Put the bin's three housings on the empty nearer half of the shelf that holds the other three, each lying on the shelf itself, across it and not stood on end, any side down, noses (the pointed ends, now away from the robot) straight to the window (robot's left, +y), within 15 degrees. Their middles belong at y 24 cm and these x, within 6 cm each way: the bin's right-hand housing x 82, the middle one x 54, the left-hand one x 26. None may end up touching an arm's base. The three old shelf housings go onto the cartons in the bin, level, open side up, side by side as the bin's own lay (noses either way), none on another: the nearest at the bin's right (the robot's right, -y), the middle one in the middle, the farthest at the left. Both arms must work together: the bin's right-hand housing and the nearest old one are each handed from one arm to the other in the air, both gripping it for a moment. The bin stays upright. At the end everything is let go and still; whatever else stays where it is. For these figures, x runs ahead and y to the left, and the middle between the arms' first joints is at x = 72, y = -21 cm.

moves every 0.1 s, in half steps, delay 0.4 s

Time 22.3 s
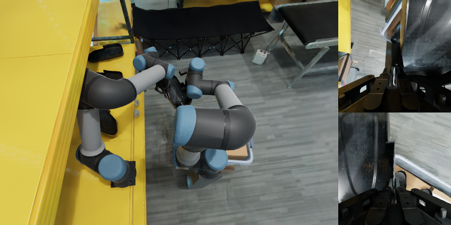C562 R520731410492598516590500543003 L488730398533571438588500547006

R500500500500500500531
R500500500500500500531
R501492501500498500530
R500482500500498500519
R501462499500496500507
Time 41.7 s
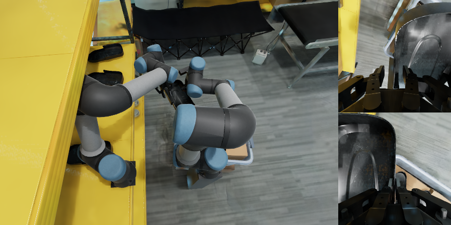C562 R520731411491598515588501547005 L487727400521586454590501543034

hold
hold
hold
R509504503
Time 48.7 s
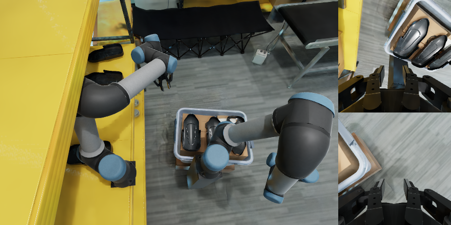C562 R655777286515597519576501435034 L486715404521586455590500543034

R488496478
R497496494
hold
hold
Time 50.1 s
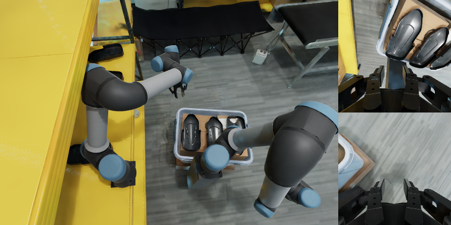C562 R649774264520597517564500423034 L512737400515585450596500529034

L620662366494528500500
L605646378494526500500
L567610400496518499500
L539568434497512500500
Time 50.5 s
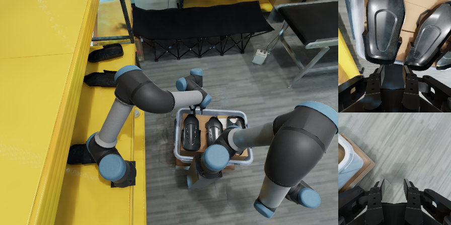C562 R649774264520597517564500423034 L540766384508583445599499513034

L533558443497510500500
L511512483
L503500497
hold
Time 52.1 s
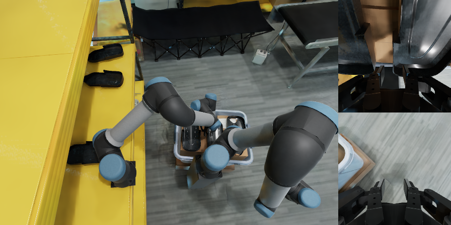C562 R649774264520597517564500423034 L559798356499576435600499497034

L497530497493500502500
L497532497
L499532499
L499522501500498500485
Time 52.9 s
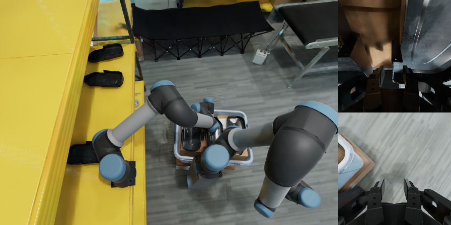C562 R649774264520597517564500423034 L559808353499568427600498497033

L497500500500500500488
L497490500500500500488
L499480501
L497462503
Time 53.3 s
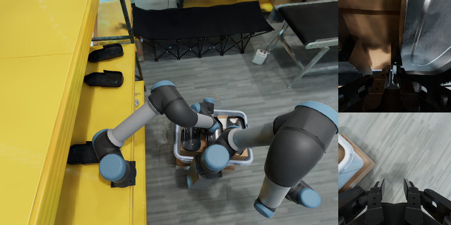C562 R649774264520597517564500423034 L559809353499568427600498497012

L494448506
L486424511
L478406517
L466390523500494500496
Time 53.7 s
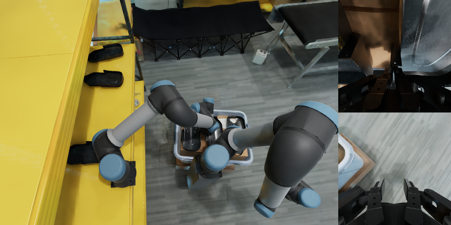C562 R649774264520597517564500423034 L559807353499568427600498497003

L459388527501488501497
L452388532501484501497
L451388533503482500497
L447390535501482499497
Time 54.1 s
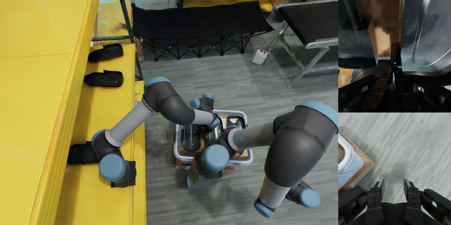C562 R649774264520597517564500423034 L556794355499568427600498497003

L445392536503480500497
L444396537501480501497
L441396538501480501497
L438398538500482500497
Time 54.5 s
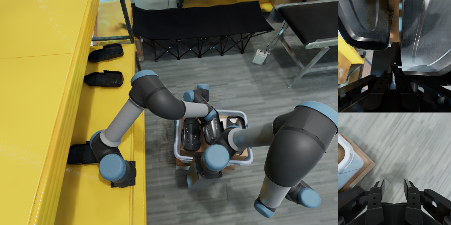C562 R649774264520597517564500423034 L548775360506569428600499507003

L437398539501482499497
L437400539501482501497
L435400540501480501497
L434402542501480501497
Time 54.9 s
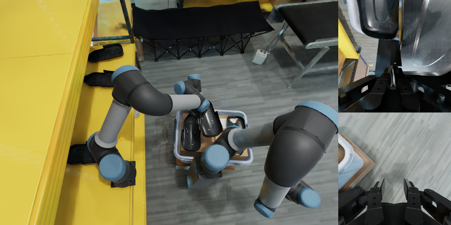C562 R649774264520597517564500423034 L538757367514570429598500519003

L434404542503480500497
L458438526500488500497
L480470512
L497496500
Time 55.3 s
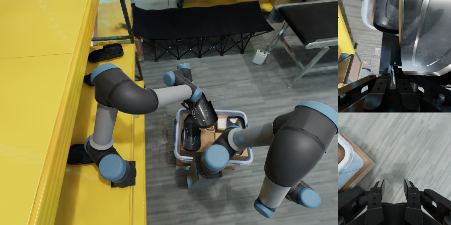C562 R649774264520597517564500423034 L526740374521570432595500530003

hold
hold
hold
hold
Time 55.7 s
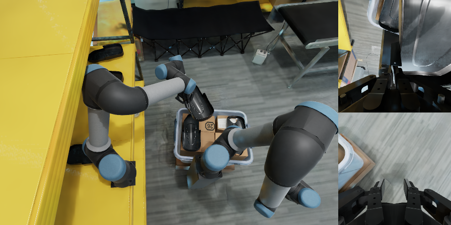C562 R649774264520597517564500423034 L520730378526570433593500536003

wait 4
L492500506503498500497
L469500523503496500497
L434500547503492500497
L392500571501488501497
L354500587503482503497
L319498594504478504497
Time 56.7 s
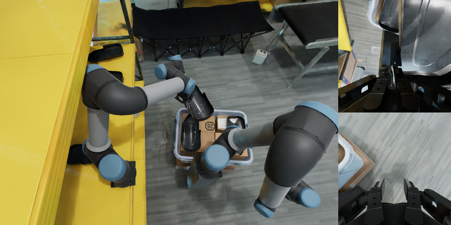C562 R649774264520597517564500423034 L519730379526571434593500537003

L288496589506476503497
L258496577504474501497
L236494556503472503497
L219494530500472503497
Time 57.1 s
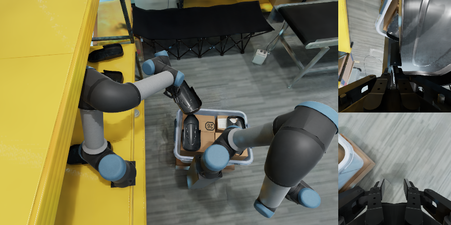C562 R649774264520597517564500423034 L498730391531572438589500545003

L213490499500472503497
L214488470500472500497
L223484440500472500497
L239484413499472499497
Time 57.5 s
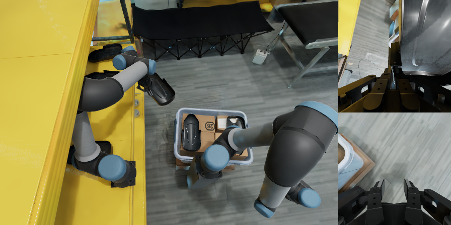C562 R649774264520597517564500423034 L455729404540574445581500559003

L261484390497474497497
L288484374497474497497
L317484367497476497497
L350484370497480497497
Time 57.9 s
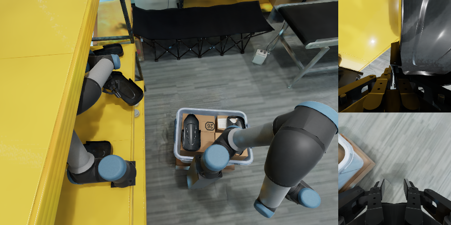C562 R649774264520597517564500423034 L404727398548574453569501572003

L380486380499484496497
L410488395499486496497
L437490419500488497497
L463494450499494499497
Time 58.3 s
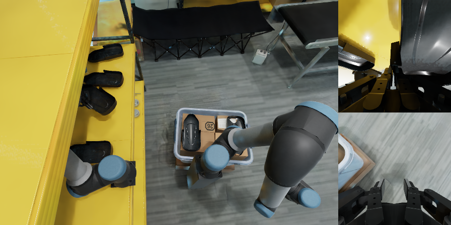C562 R649774264520597517564500423034 L366724376557572460557501582003

L486496478
L497498494
hold
hold
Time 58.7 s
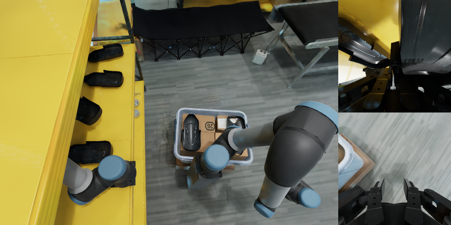C562 R649774264520597517564500423034 L350722358561571465549500587003

hold
L496502493
L480506472500496500497
L460514438501492501497
L442522399501486501497
L432526364501484501497
L430530331501480501497
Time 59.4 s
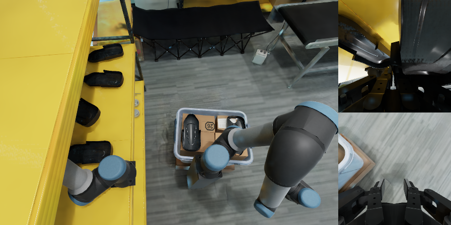C562 R649774264520597517564500423034 L349722356561571465549500587003

L437534301501478504497
L452536277501476504497
L473536258500474503497
L500536251500472500497
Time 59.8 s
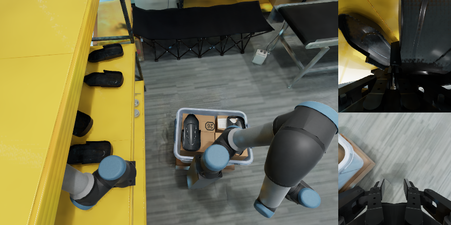C562 R649774264520597517564500423034 L338725337564571471542500591003

L529538246500472500497
L559536253500472500497
L586534266500474500497
L609530285499474499497
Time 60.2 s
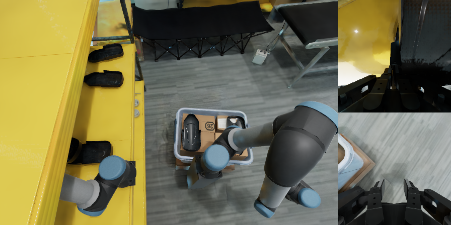C562 R649774264520597517564500423034 L330732297566573481527500596003

L625528309499474499497
L632524336500476497497
L633520367500478497497
L625516395500482497497
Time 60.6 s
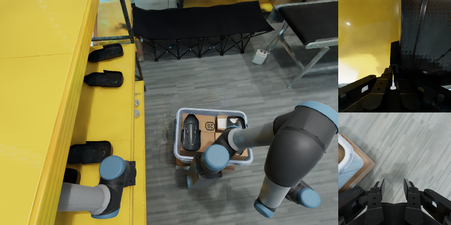C562 R649774264520597517564500423034 L341738254568572493510500599003

L607514422500484497497
L583510447501490499497
L552506470501494499497
L524504487
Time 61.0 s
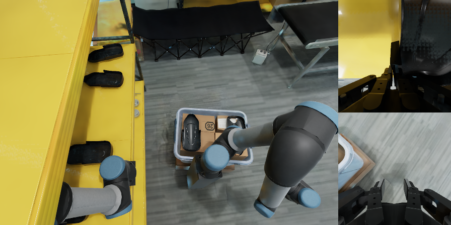C562 R649774264520597517564500423034 L364742225570571503496500600003

L506502497
hold
hold
hold
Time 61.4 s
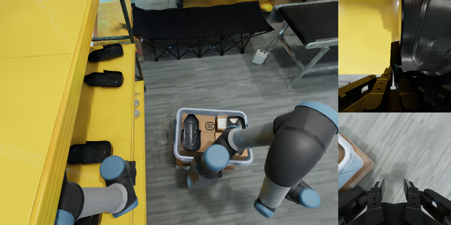C562 R649774264520597517564500423034 L378744216570571507489500599003

L508510500
L516518501
L521524501
L520524503
L518524501
L518524501
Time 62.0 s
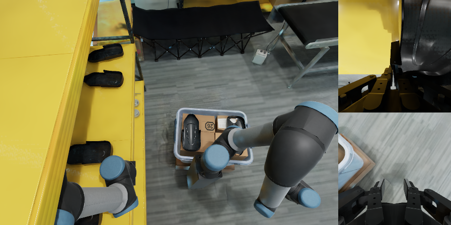C562 R649774264520597517564500423034 L379745215570571508489500599003

L520524500
L518522501
L516518501
L513514501
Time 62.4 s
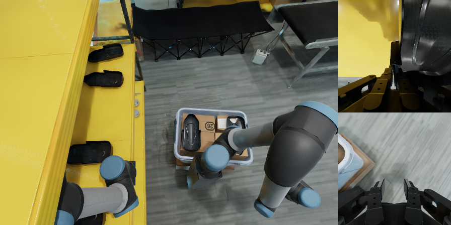C562 R649774264520597517564500423034 L382749216570571507489500599003

L508510500
L504506501
L501502501500498500531
L501500501500498500531
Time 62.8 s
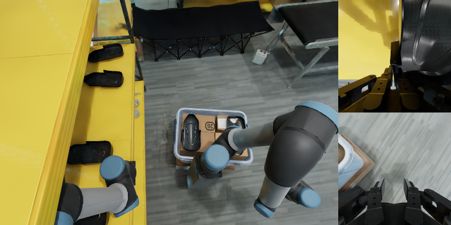C562 R649774264520597517564500423034 L385752216570571507489500599003

L496492499500500500531
L487484499500500500519
L465456496500500500507
L446436495
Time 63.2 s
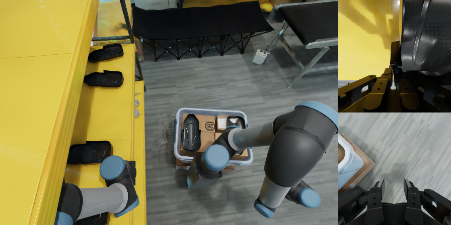C562 R649774264520597517564500423034 L385753216570571508489500599009

L429414492
L425410494
L450438496
L476472499
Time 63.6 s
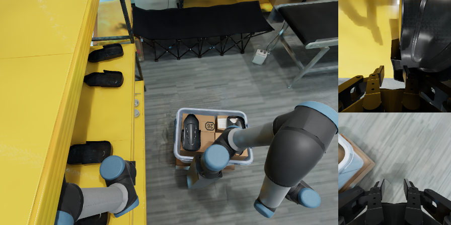C562 R649774264520597517564500423034 L382749216571570508489500599034

hold
L497498500
L497498500
hold
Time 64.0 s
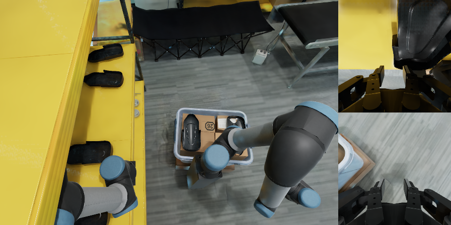C562 R649774264520597517564500423034 L372736215571570508489500599034

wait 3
L483502506499500501500
L442504522493502504500
L386508551486506511500
L333512588480508517500
L297516631478510523500
L280518680478510526500
L285518723481510529500
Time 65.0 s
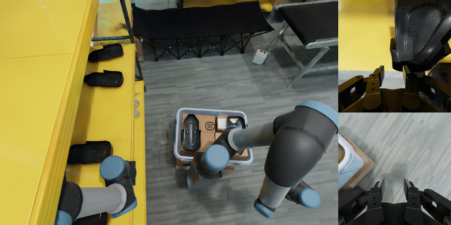C562 R649774264520597517564500423034 L366736217569572506489502599034

L366512657489506517500
L386510674492504517500
L398510702493506518500
L410510684495506517500
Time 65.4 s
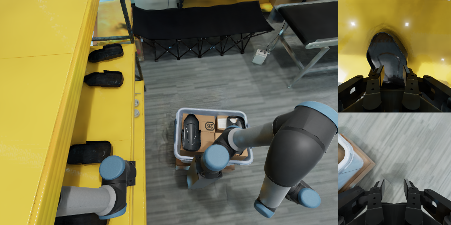C562 R649774264520597517564500423034 L330738242558581492494515599034

L439510675499504516500
L455508672500502514500
L454508704500504514500
L479506633500504508500
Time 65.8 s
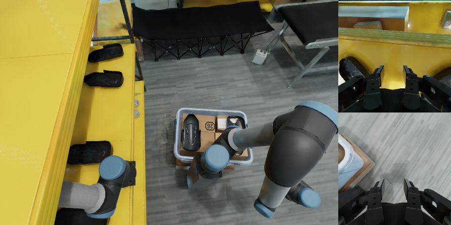C562 R649774264520597517564500423034 L308739277547587485496520598034

L492504559
L499504516
hold
L501504499
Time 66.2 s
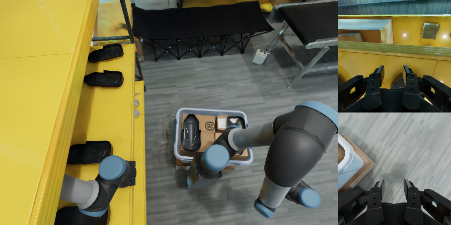C562 R649774264520597517564500423034 L299740308538591484496519598034

L501504499
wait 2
L499502518
L497502572501500504500
L498502651503502508500
L511502732506504514500
L538500794509506514500
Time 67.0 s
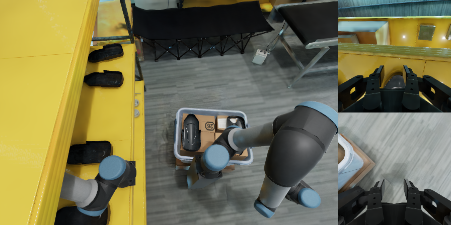C562 R649774264520597517564500423034 L299741313537591484496519598034

L535498707507504510500
L565496728509504508500
L607496760510506507500
L599496734510506507500
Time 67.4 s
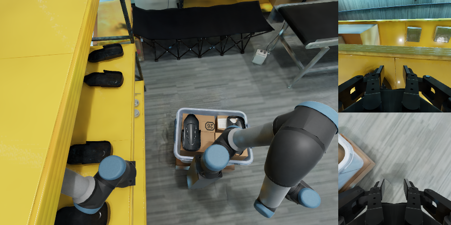C562 R649774264520597517564500423034 L300741342532594485497517599034

L629496723510506504500
L664492727511504503500
L650492699510504501500
L655492665508504500500
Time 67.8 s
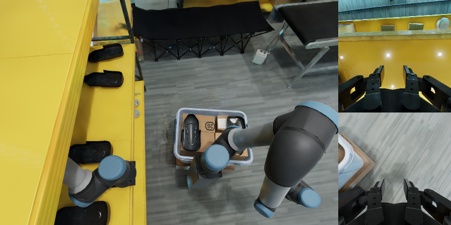C562 R649774264520597517564500423034 L313741387526596490499511599034

L659492647508504497500
L694490667508506497500
L631494600506504497500
L561496543
